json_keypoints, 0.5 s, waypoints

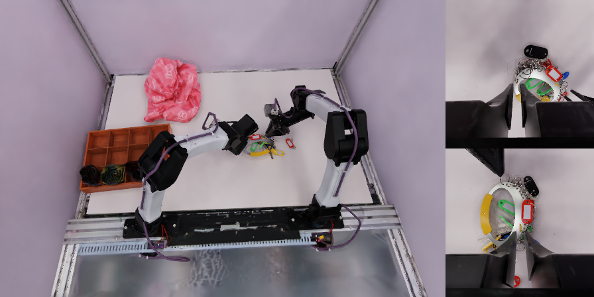R 349 -163 66, -7 80 -59, 100 8 -1, 15. L 301 -43 47, 46 -7 -88, 68 -62 40, 12. Camera -177 47 947, 47 -2 -89, -5 -100 0
{"right": {"points": [357.4, -259.9, 136.6, 331.1, -164.8, 66.0, 366.2, -161.9, 65.7]}, "left": {"points": [245.5, -34.9, 152.6, 311.9, -52.8, 53.0, 290.2, -33.0, 40.1]}}

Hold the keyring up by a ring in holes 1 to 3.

{"right": {"points": [357.2, -260.0, 136.5, 331.0, -164.8, 66.0, 366.3, -161.9, 65.7]}, "left": {"points": [250.1, -38.8, 141.6, 315.2, -56.0, 41.0, 294.3, -36.4, 29.0]}}
